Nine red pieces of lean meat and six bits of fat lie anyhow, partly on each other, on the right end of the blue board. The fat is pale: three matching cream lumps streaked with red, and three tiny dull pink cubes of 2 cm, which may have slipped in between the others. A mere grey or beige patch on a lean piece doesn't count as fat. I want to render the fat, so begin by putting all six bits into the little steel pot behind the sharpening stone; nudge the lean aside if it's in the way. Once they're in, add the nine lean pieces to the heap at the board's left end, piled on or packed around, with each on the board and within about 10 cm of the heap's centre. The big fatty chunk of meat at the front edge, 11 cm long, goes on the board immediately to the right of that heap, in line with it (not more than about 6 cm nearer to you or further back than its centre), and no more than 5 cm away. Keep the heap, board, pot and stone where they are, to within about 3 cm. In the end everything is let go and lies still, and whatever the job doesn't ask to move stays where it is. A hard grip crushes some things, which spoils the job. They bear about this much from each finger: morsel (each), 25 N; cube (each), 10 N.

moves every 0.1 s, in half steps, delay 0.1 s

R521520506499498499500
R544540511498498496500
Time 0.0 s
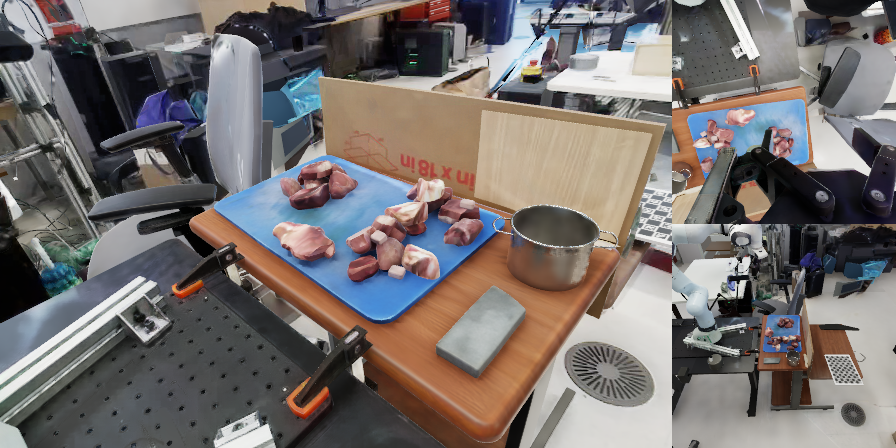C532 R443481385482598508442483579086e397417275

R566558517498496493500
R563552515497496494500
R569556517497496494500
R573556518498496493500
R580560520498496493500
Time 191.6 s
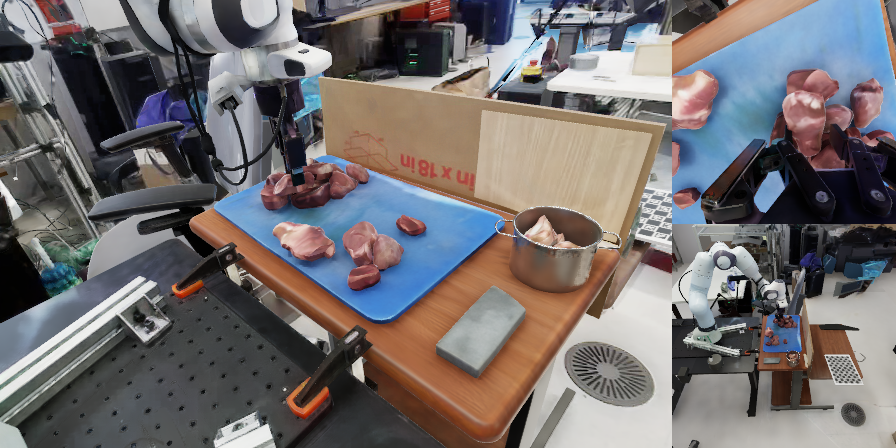C532 R474576411500600501469499595045e435433333

R501442455494532503500
R505446442496540504500
R507452430496546504500
R504458422497550506500
R501460419497552506500
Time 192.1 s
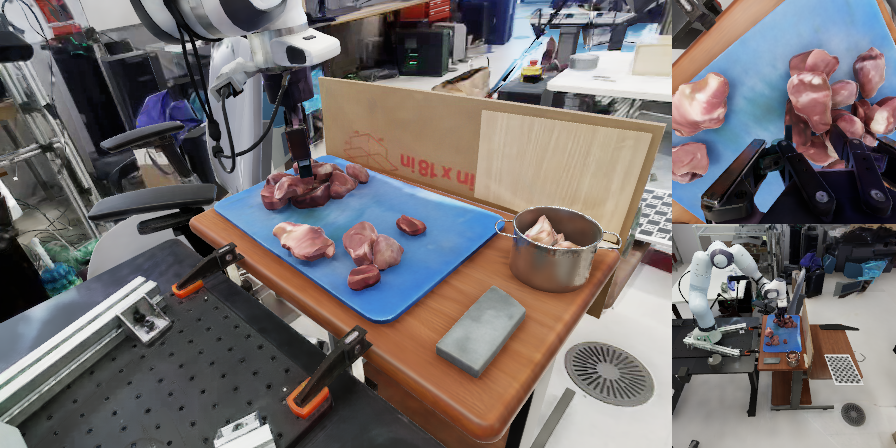C532 R480572407502600501491500600045e434431330

R498464419499552507500
R498464422499552507500
R497468424500552508500
R497468427502554507500
R497470427502554507500
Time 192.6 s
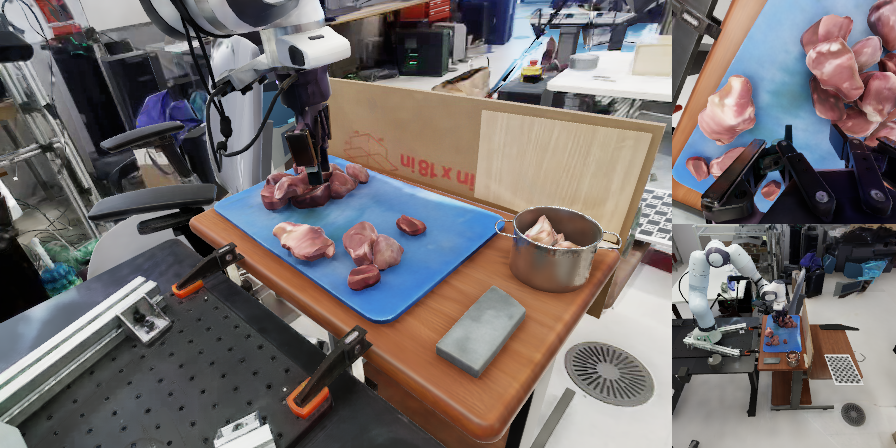C532 R487571396502600499526501596045e434428325

R499472428502554507500
R500472426505552507500
R503472423505552507500
R510474416505548507500
R516474409506544505500
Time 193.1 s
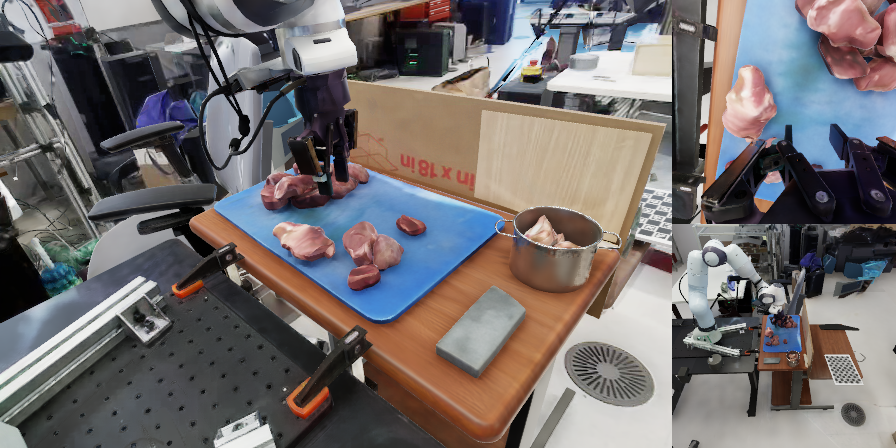C532 R494570385502600497556501583045e434427322

R518474410506538505500
R503474429506528505500
R496474439506524505500
R488476451507520507500
R487476455507518507500
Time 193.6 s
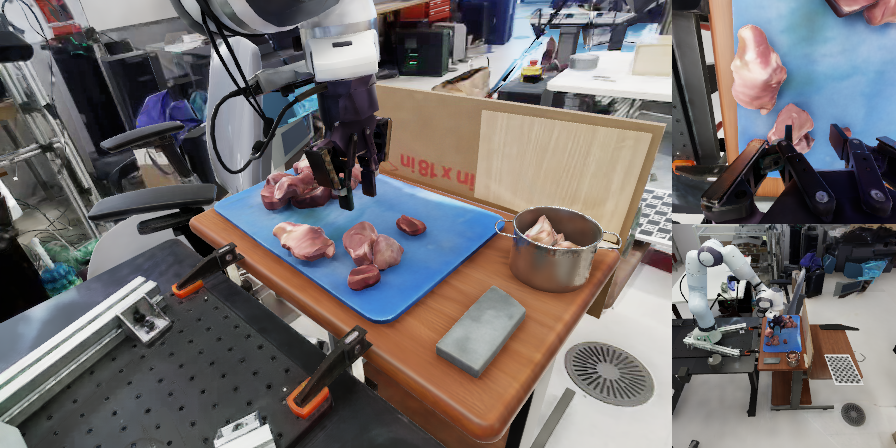C532 R501570373502600497569501572045e436425318

R487478458507516507500
R486478462507514504500
R483478468507512504500
R479478472507510504500
R478478474506510505500
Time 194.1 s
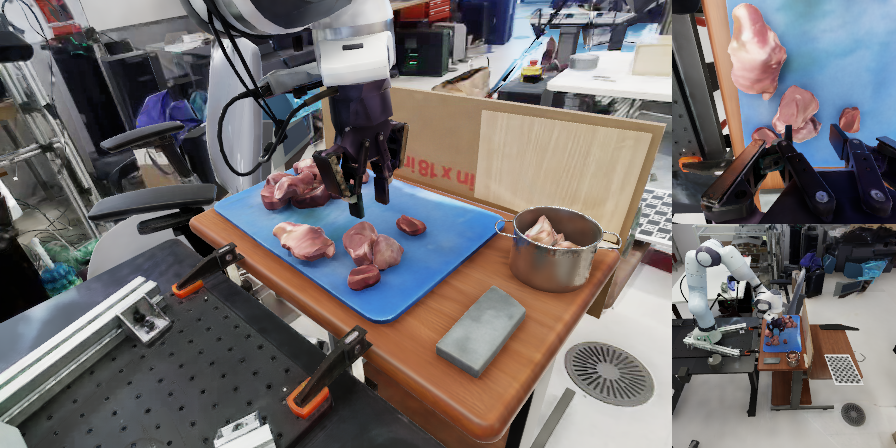C532 R504570368502600497575501567045e436425317

R478478474506510505500
R478478474506510505500
R475478480507508507500
R471478484507504507500
R468478487507504507500
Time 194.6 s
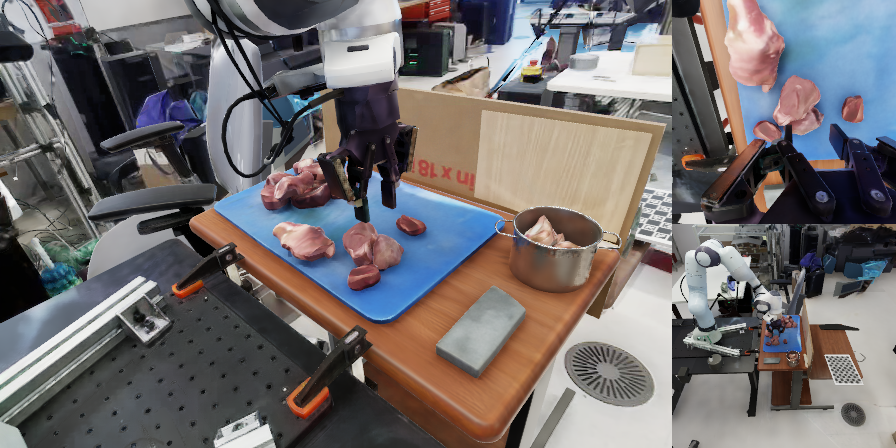C532 R506570365502600497577501563045e437425316

R468478490506502505500
R467478491506502505500
R467478491506502505500
R470478494506502505500
R479478497507500504500
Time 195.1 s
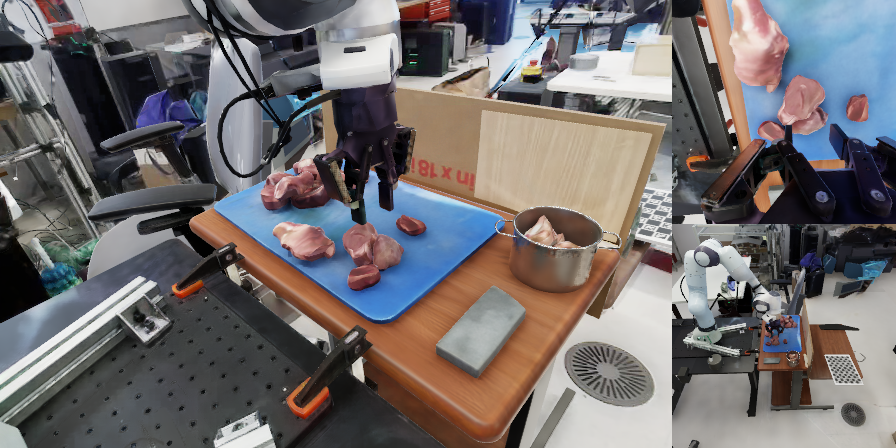C532 R504570364500600498578501562045e436424315

R486482501
R494488500
R500496500
hold
R504506501
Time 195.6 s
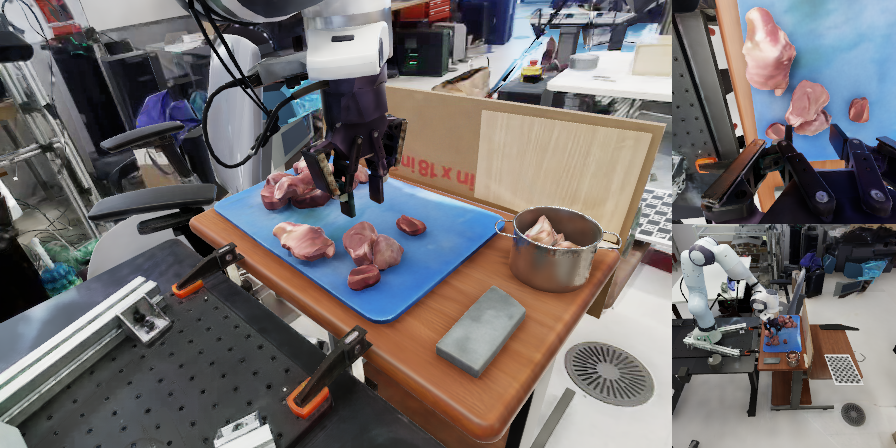C532 R502566364499600501578500562045e434422311

R503506503
R504506501
R504506501
R504506501
R504506501
R506506503
R506504503
R506502503
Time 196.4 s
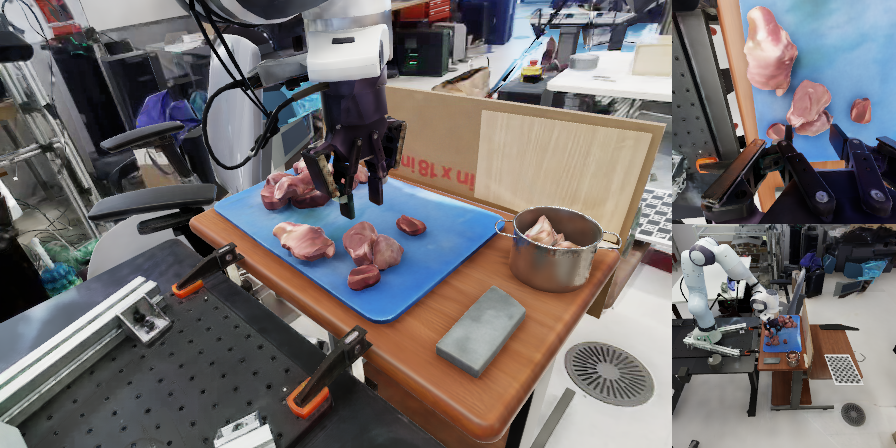C532 R502567363499600501578500562045e434422311

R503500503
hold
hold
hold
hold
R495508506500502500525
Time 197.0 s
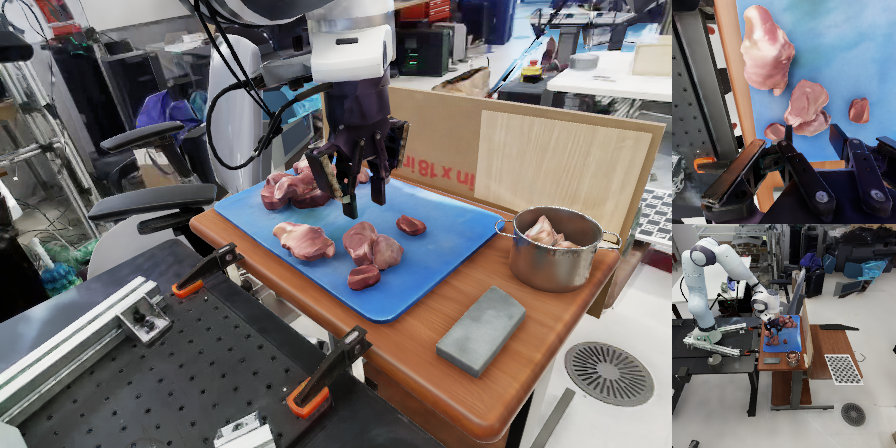C532 R502567364499600501578500562045e435423312

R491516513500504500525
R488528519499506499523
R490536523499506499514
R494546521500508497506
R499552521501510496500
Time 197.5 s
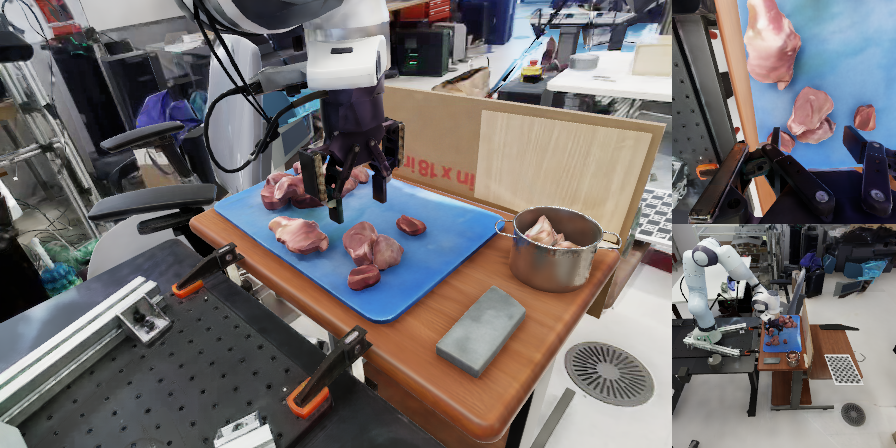C532 R500570365497600500579502561071e436424314

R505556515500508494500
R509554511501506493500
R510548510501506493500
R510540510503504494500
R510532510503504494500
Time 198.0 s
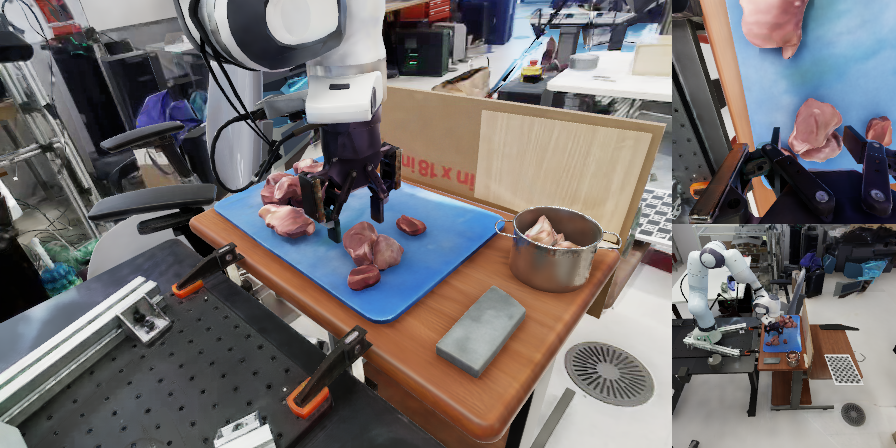C532 R499579366497600499581503559071e439427320

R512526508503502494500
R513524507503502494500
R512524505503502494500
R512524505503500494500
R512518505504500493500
